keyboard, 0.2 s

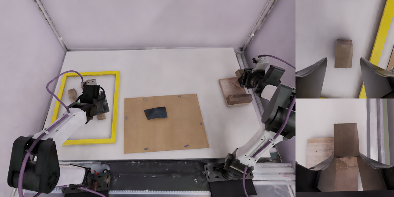R 492 778 573, -7 49 87, 100 2 7, 38. L -266 781 407, -17 78 60, 97 1 25, 62. Camera 856, -2 86 51, 100 3 0

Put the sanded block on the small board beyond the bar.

R> a7 f9 w4 i1 q1 l1 x38 L> d3 f10 w7 i2 e3 l1 x1
